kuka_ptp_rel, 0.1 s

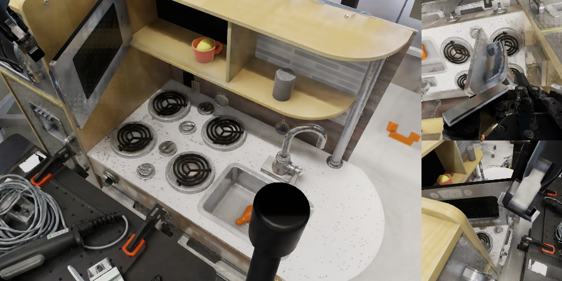R joints 30 -22 -4 -156 -21 146 51, 396 177 399, 27 -4 -96, 15 99 0, 0. Camera 153 -405 812, 51 38 -77, 60 -80 0

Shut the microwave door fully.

PTP_REL {A1 -0.49, A2 -0.23, A3 -0.89, A4 -0.34, A5 -0.43, A6 0.47, A7 -0.91}
GRIP(0.4)
